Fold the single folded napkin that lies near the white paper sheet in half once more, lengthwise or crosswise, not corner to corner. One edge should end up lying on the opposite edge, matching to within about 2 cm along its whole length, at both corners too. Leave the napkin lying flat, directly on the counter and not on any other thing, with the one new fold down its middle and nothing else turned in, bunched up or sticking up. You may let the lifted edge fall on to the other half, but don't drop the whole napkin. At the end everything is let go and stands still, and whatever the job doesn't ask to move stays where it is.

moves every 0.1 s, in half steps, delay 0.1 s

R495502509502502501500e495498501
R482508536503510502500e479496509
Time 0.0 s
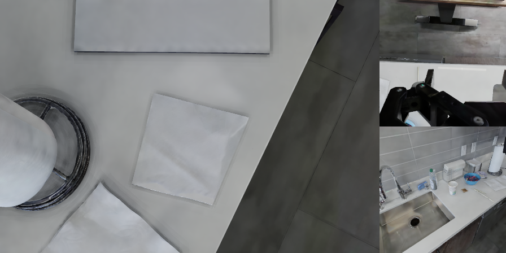C580 R451579105522597492457503410088e543513062

R464520579510522503500e455492518
R444534634516538504500e427488535
R432548689522550506500e399488555
R426562739527562506500e376492581
R434580782528570507500e362500608
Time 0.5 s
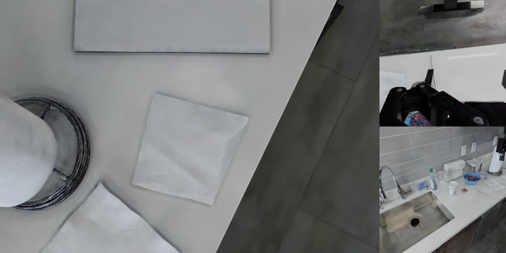C580 R444586128516599498438509422088e535512067

R454560711521552503500e394504589
R470574734523556504500e393516607
R489588770528564507500e396530625
R494564713525550505500e423528599
R524592749525556505500e423544624
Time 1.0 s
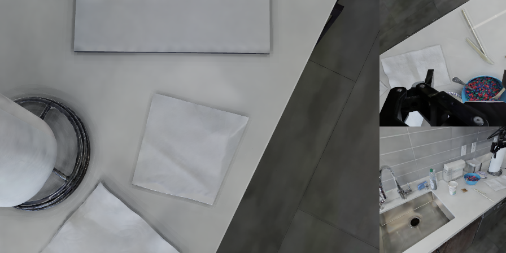C580 R441602174512599508413515452088e518515085

R552616781531562506500e429562648
R543590720524548507500e448552620
R573620740524552507500e458572642
R599640750527558509500e472590654
R575604692524544507500e483574619
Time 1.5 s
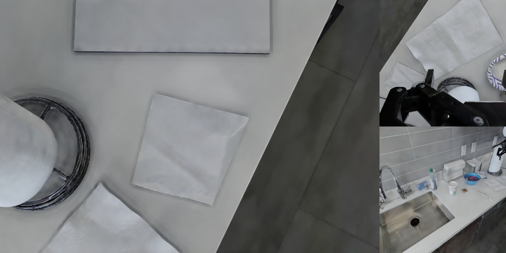C580 R455623217513597521402516487088e509524107

R607628699523546508500e496592631
R630642696525550512500e512604633
R598604650520538509500e512584601
R621620647520538509500e524596603
R630626639522538510500e531602598
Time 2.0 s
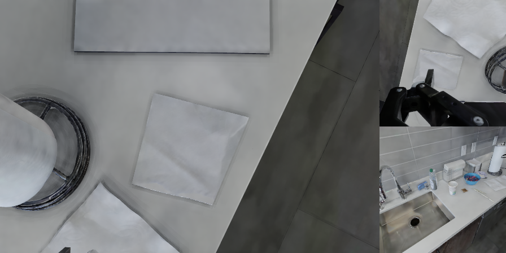C580 R477645246514595528402511514088e510537126

R643632630524538511500e541608594
R643630613522534510500e545608586
R615608589517528507500e539594568
R572570564513520505500e527570545
R530532545510512503500e510544527
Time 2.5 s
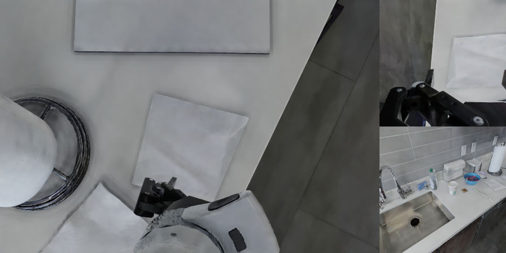C580 R504669263515593535407502536088e518552141

R503504532506506501500
R493492521505502499500
R495492518
R496496511
R499498511
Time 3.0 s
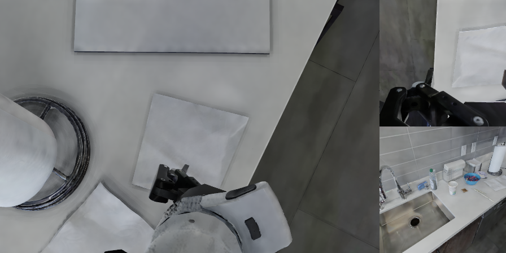C580 R506672267515592536408500538088e519557143

R501500510
R502502508
R504502505
R503502502
hold
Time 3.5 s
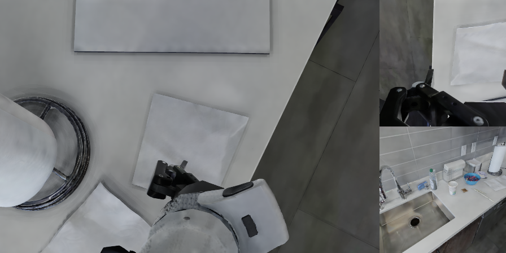C580 R506671268516591538408500539088e519557143

hold
hold
hold
hold
R503502502500500500460
R505506507500500500460
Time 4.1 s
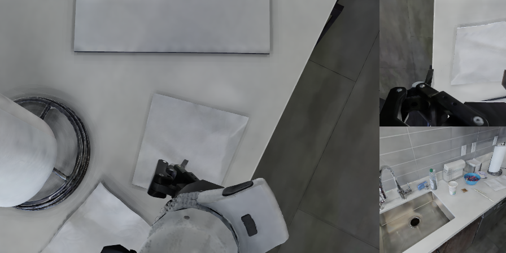C580 R506672268516591538408500539086e518558144

R506510510499500502460
R506512513499500502462
R507514516499500502471
R509514517499500502481
R509514517499500502490
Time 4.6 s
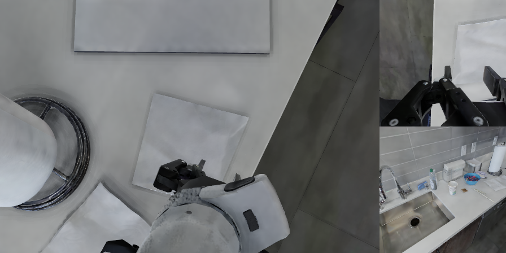C580 R507673270516591538408500539042e519560144

R508514514
R508514514
R508514514
R510514515
R509512512
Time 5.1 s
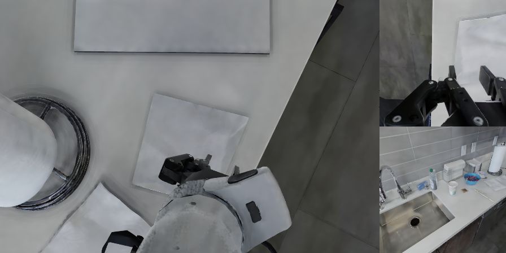C580 R508675272517591539408500540037e519563146

R508512514
R506514513
R506514513
R506516513
R506518513
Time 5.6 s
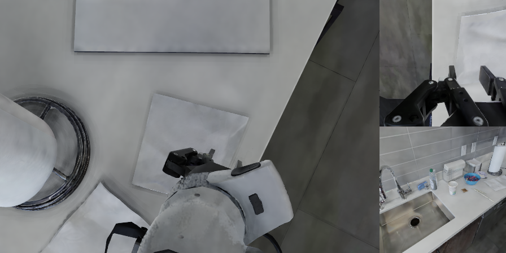C580 R509677274517590539409500540037e519566147

R506516513
R506518513
R505518512
R504514509496498502500
R502516508496498502500
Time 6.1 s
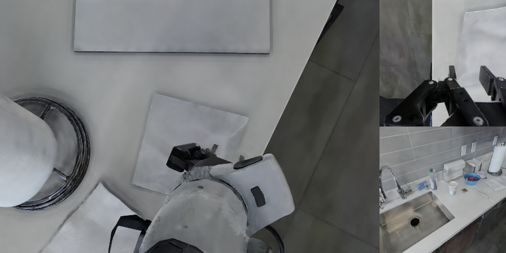C580 R510679276518590539409500541037e519569148

R502516508495498504500
R502518508495498504500
R503520506495496504500
R503520506495496504500
R501520505495496504500
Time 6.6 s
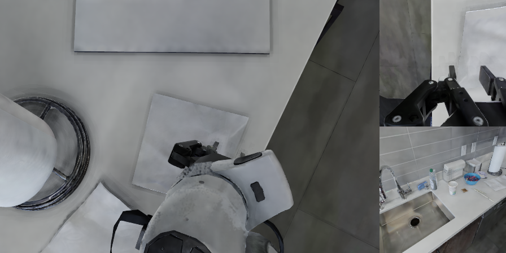C580 R511682277518590539409501541037e519572149

R501520503495498504500
R499520502495498504500
R499520502495498504500
R499520502495498504500
R499520502495498504500
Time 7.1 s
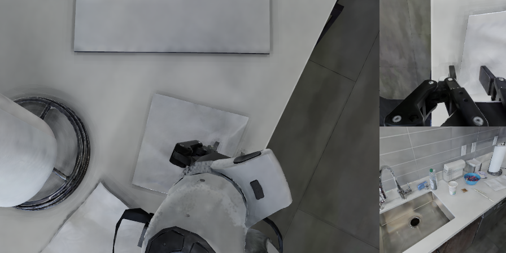C580 R511685278518590539409501541037e520575150

R498524499495498504500
R499530497495498504500
R499534495495498504500
R500500500500500500500
hold
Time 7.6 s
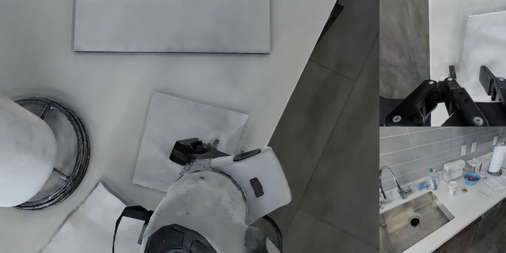C580 R511685279518590539409501541037e519576150

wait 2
R500498500
R500492500
R500492500
R501494498
R499494497
R499496497
R499496497
R499496497
R499496497
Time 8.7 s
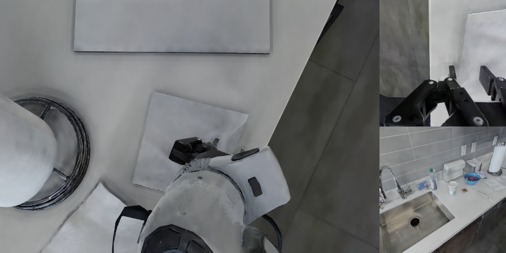C580 R511685279519590539409502540037e519576150

R499496497
R501494498
R501494498
R502496497
R502498497
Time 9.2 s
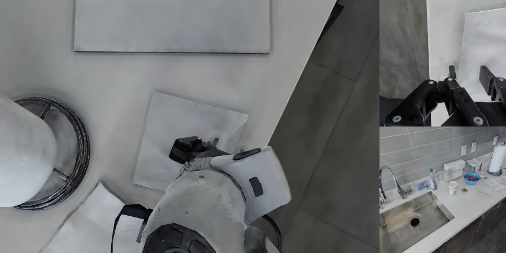C580 R511684279518590539409500541037e519576150

R500500496
R501502494
R501502494
R501502494
R500502496
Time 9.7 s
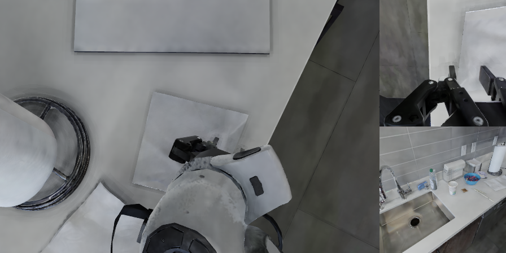C580 R511684279518590539409501541037e519576150

R500500496
hold
hold
hold
hold
hold
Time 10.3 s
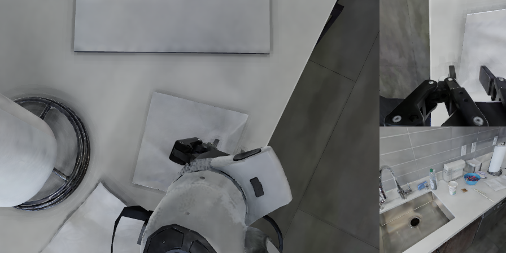C580 R511684279518590539409501541037e519575150

hold
hold
R500500500500500500463
R500500500500500500463
R500500500500500500466
R500500500500500500476
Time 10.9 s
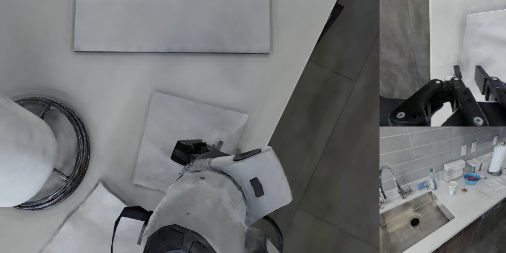C580 R511684279518590539409501541020e519575150

R500500500500500500485
R500500500500500500492
R500500500500500500492
R500500500500500500492
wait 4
R499486502502498501492
R497472501501496503492
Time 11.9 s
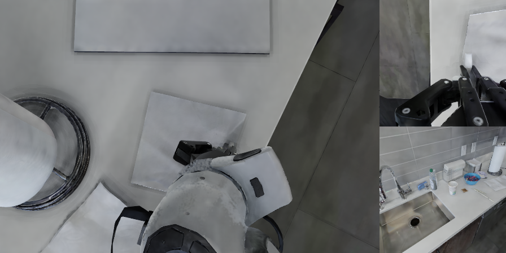C580 R511684279518590539409501541008e519574150

R494460503506496501492
R490454501509496500492
R485456503510494499492
R479458504513492498492
R476462505514490496492
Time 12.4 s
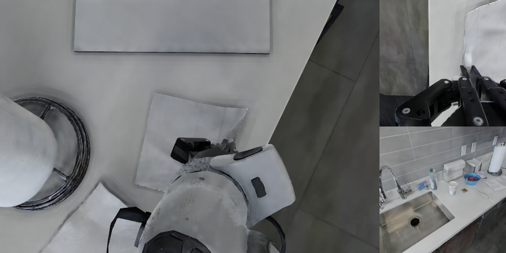C580 R509676279517589542408500539008e519570148

R475464507515490495492
R483476506512492495492
R491486504509496496492
R497492505508498498492
R501496507507500499492
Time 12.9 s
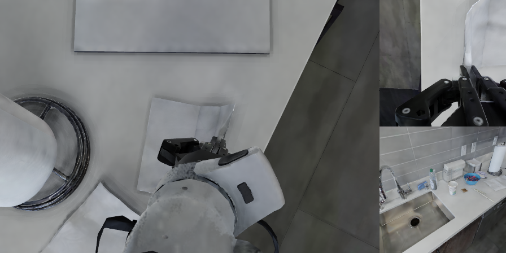C580 R506672279517588545406500535008e517566147

R500498509507500499492
R498498508507500499492
R499498506507500499492
R498500503
hold
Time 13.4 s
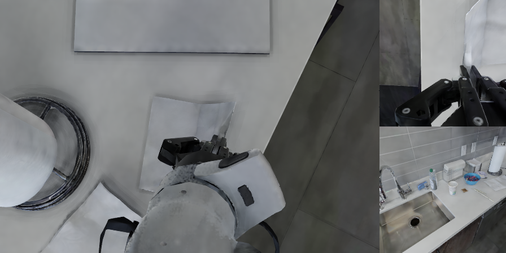C580 R506672280517586547406500535008e517566147

hold
hold
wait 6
R491490504501496498492
R480482507504494498492
R472478509505490499492
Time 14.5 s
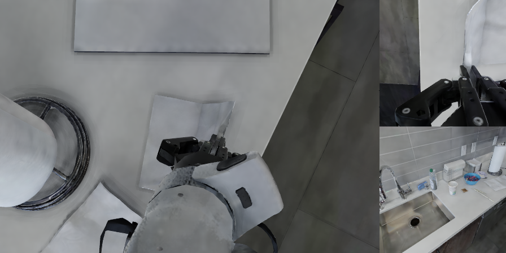C580 R505671280517586549406500534008e516566147

R465476510505490499492
R465482510504488498492
R465486510502488497492
R464492511501486498492
R462496515499484497492
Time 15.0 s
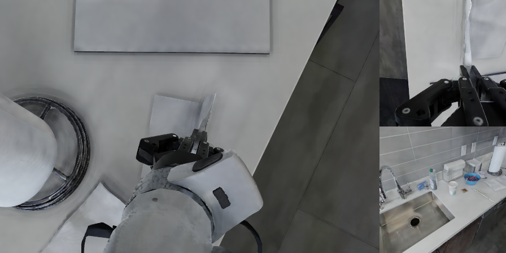C580 R498667281515584552404499529008e515565146

R460500518499484497492
R457506519498484499492
R456516521496484500492
R457524524494482499492
R458536525491484500492
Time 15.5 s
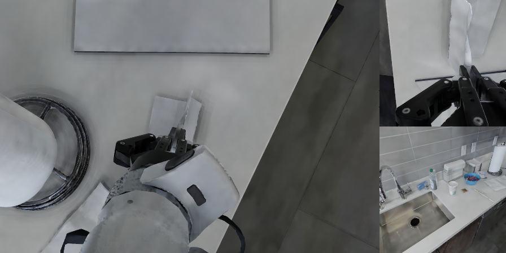C580 R491666282511584553402500520008e513567146

R462544527490486501492
R468550528487488502492
R472552528486488504492
R481542526488492505492
R484540523488494505492
